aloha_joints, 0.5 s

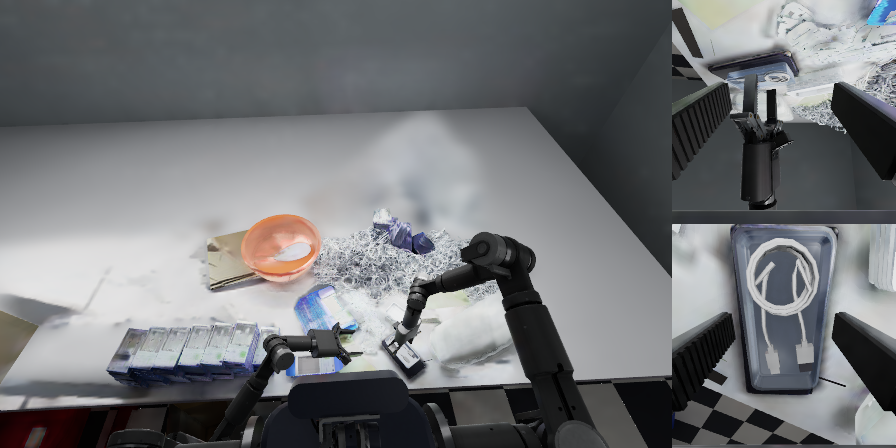R joints 9 91 -58 -82 118 36 31, 408 -242 35, 0 0 -100, 54 -84 0, 73. L joints -90 -100 136 -111 -20 70 -147, 407 -76 106, 20 -79 -57, 97 23 2, 74. Camera -88 20 1280, 67 -3 -74, -6 -100 -1
[-1.564, -1.751, 2.380, -1.929, -0.349, 1.216, -2.572, 0.99, 0.148, 1.581, -1.008, -1.426, 2.053, 0.634, 0.539, 0.98]

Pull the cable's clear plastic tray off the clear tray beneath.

[-1.471, -1.678, 2.389, -1.930, -0.431, 0.978, -2.503, 1.00, 0.148, 1.581, -1.008, -1.426, 2.052, 0.634, 0.539, 1.00]
